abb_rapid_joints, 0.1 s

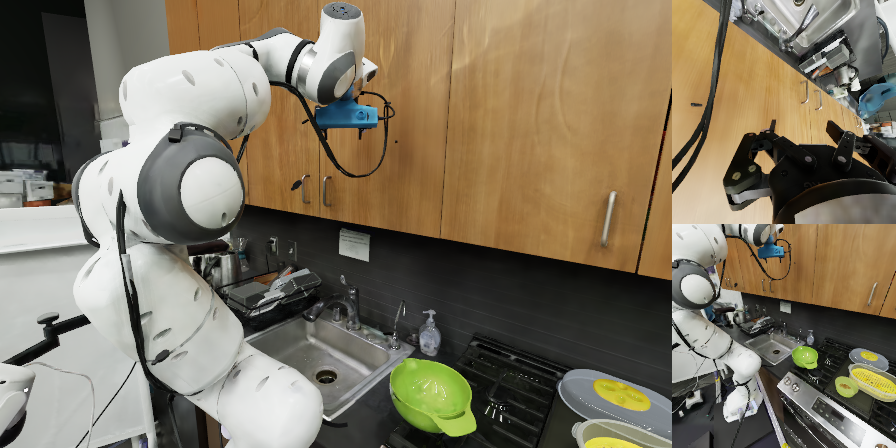R joints 24 -32 6 -104 30 120 -33, 375 348 774, 42 68 -61, -85 52 0, 88. Camera -97 -447 722, 48 85 -20, 87 -49 0
MoveAbsJ [24.2,-31.8,5.5,-104.1,30.2,119.6,-32.6], vmax, fine, tool0;
g_MoveTo 88.4;

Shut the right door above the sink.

MoveAbsJ [23.9,-36.4,5.6,-107.9,30.0,119.0,-31.5], vmax, fine, tool0;
